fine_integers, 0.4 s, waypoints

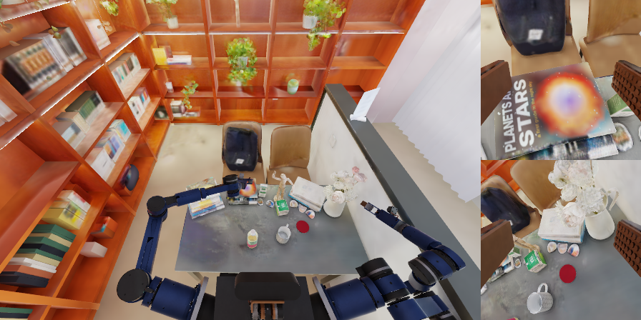R 321 -513 473, 78 1 -62, -33 -84 -43, 75. L 670 55 225, 76 -16 -63, -21 -98 0, 75. Camera -75 57 1256, 66 1 -75, 0 -100 -2
32144,-51277,47318,-25166,7287,-12082,7540,67039,5507,22453,27410,-2911,13072,7540

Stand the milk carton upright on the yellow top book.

32144,-51277,47318,-25165,7287,-12082,7540,64169,-7825,12811,26132,-3815,14296,7540
